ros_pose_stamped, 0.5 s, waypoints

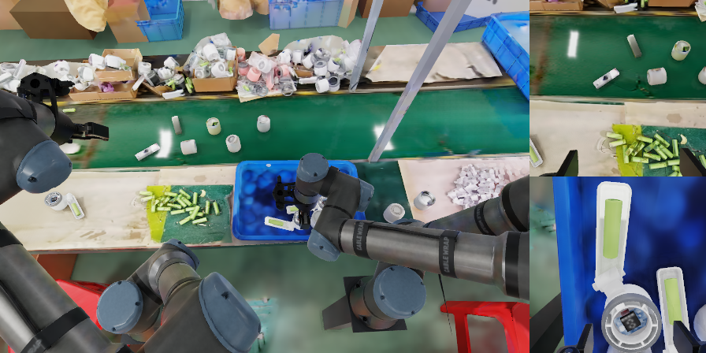R 276 -147 80, 0 0 -100, 100 -5 0, 71. L 370 413 426, 48 1 -88, 2 -100 0, 87. Camera -98 -22 975, 51 -1 -86, -5 -100 -2
right_pose: {position: {x: 0.2763, y: -0.1470, z: 0.0797}, orientation: {x: 0.724, y: 0.690, z: 0.001, w: 0.001}}
right_gripper: {position: 0.0711}
left_pose: {position: {x: 0.3697, y: 0.4126, z: 0.4264}, orientation: {x: -0.968, y: -0.007, z: -0.249, w: 0.003}}
left_gripper: {position: 0.0875}

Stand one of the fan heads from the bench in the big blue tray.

right_pose: {position: {x: 0.2368, y: -0.3306, z: 0.0957}, orientation: {x: 0.893, y: 0.451, z: 0.000, w: -0.001}}
right_gripper: {position: 0.0707}
left_gripper: {position: 0.0876}
